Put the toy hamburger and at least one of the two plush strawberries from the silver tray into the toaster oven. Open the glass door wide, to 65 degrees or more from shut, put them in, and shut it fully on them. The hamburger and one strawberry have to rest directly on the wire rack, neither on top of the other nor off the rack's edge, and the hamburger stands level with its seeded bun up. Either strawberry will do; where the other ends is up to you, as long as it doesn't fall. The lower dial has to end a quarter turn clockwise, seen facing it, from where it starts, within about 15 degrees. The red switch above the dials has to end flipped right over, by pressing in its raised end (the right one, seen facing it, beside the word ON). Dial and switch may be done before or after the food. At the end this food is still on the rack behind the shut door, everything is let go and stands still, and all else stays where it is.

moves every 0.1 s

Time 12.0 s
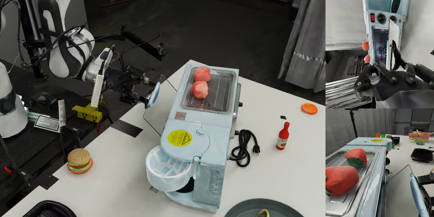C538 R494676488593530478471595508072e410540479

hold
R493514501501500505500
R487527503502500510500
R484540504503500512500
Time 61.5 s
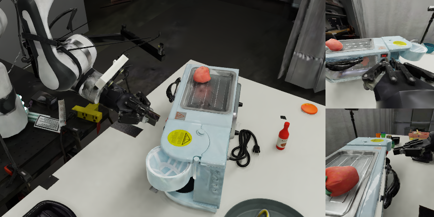C538 R497666444588531463461500408018e399535470

hold
R501501500500500500482
R501501500500500500482
R501501500500500500485
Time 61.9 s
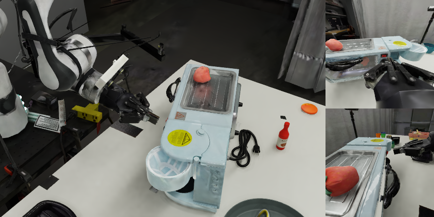C538 R497666444588531463461500408003e399535470

R500501500500500500495
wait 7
R504502499
R507502497
R511502496
R514503496
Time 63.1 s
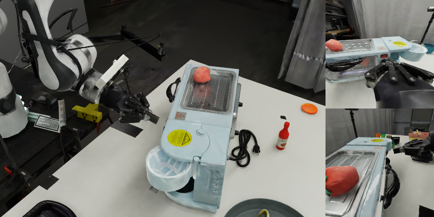C538 R497666444588530463461500408000e399535470

R516503495
R517504495
R517505495
R516505495
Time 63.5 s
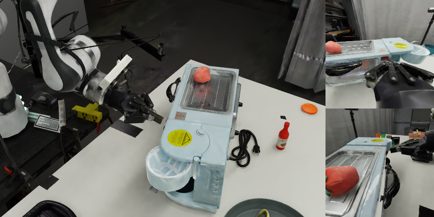C538 R501665443588529463461501408000e400536470

R516506495
R516506495
R515506494
R514506493501501503500
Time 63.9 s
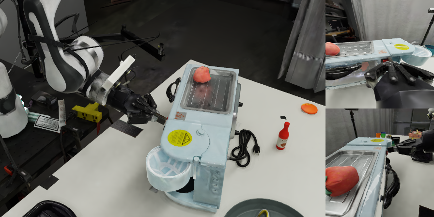C538 R503665442588529462460501408000e402536470

R513506494501500503500
R512506495501500503500
R512506496
R511506498
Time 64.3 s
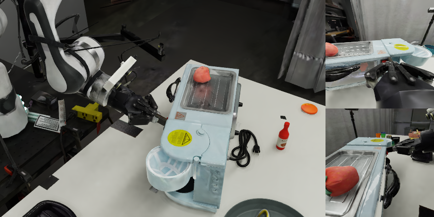C538 R503665441588529462460501408000e402537469

R503506500
R496506502
R489505504
R482505505
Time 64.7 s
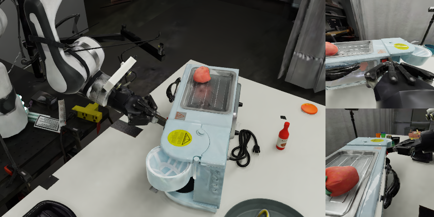C538 R503666441588530462460501408000e402537469

R477508508
R475509509
R481504508
R487500506
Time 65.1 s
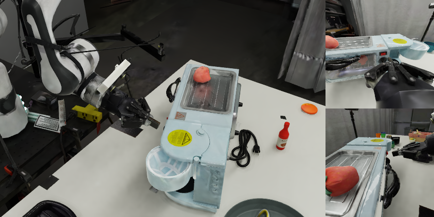C538 R497670443587532463460500408000e402537470

R492496504
R495495503
R496495502
R497495501
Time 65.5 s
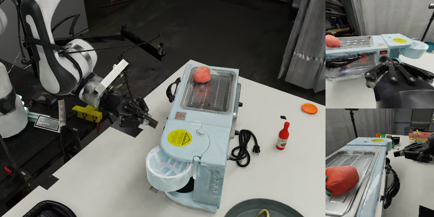C538 R496670444587532463461500408000e402537470

R498495500
R498497499
R499498499
hold
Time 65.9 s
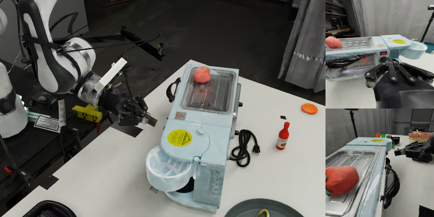C538 R496669444588531463461501408000e401536470

hold
hold
hold
hold
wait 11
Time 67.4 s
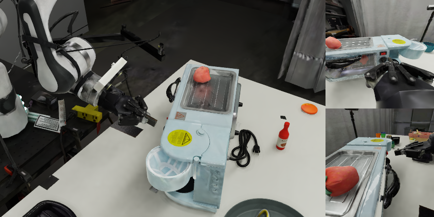C538 R496668444587531463460501408000e401536470

R502515505499500498534
R503528510498500496534
R504538511497498494531
R504546510498495493522
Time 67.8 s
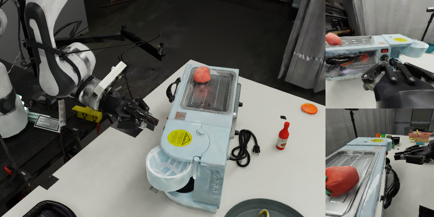C538 R496673445589526462461499408025e408540470

R504547507499493492513
R507545506499491492500
R509541503500491492500e559549529
R512537503500491493500
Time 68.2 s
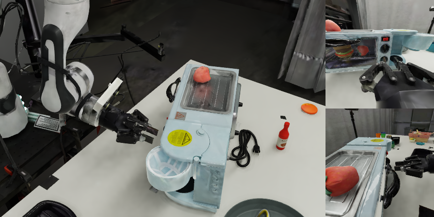C538 R495685445592520466465499406034e424551472

R518526505500492494500
R523517504500493496500e526530535
R525510499501495497500e516521530
R526504497501496497500
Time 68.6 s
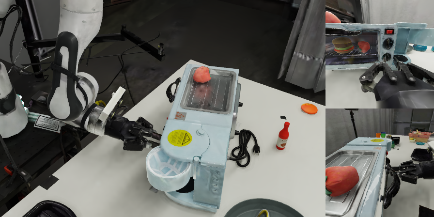C538 R500690445594516470470499405034e432559480

R519503499502497498500
R512504499e504507513
R506504499e503505510
R503504500
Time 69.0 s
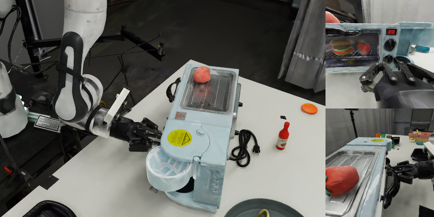C538 R504690445595515471471499404034e433561483

R503504501
R502503501
R502503501
R502502501
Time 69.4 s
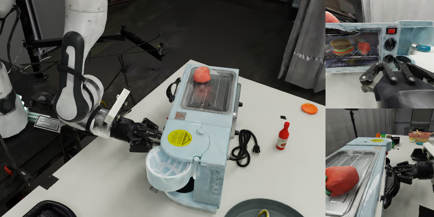C538 R504690445595515472472500404034e433561484

hold
hold
hold
hold
hold
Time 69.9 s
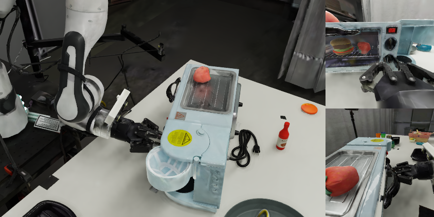C538 R504691445595516472472501404034e434562485

R500499500500500500466
R500499500500500500466
R500499499500500500469
R500498498500501500479
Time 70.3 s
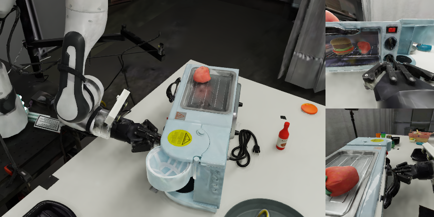C538 R504691445595516473472501404014e434562485

R501498500500500500486
R501498500500500500486
R501498500500500500486
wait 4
R501499500511501497490
R501499501522503494490
R501499501531503492490e498499509
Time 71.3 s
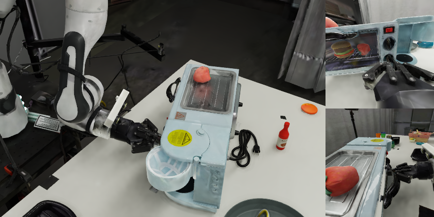C538 R504691445595516473471513405014e434562485

R501499500535503491490e498501517
R501499500536504490490
R501499500536504490490
R501499500537504489490e500508523
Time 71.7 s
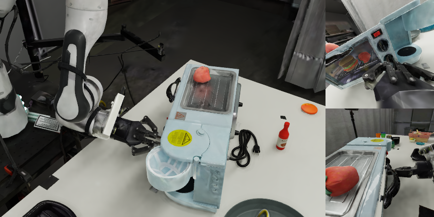C538 R504691446596517476471544415014e433562488

R501499500537504489490e501510524
R501499500537504488490
R501499499536504488490
R501499499536504487490e506512509
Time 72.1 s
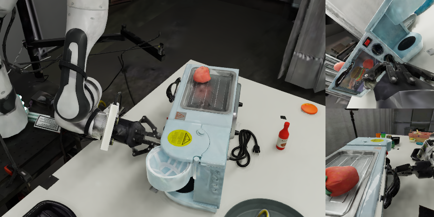C538 R504691446596515479475578443014e434564492

R501499499536504487490e507513508
R501499499535504486490
R501499499535504485490
R501499499535504485490e510518505
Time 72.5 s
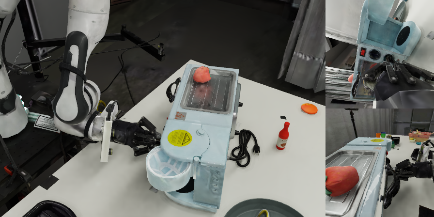C538 R504691447597512480484596477014e435566493

R501500499535505484490e511518505
R501500499524504488490
R501500499513503492490
R501500499505502496490
